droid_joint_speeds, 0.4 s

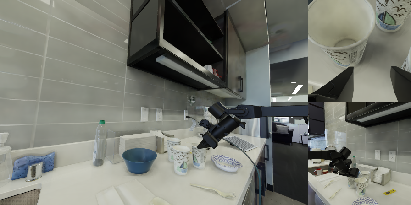R joints -1 98 94 -43 -11 -12, 468 24 134, 67 18 -72, 26 -97 0, 32. Camera 225 553 294, 75 -66 8, -66 -75 6

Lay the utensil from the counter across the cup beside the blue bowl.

[0.23, -0.48, -0.90, 0.39, -0.01, -0.02, 0.62]
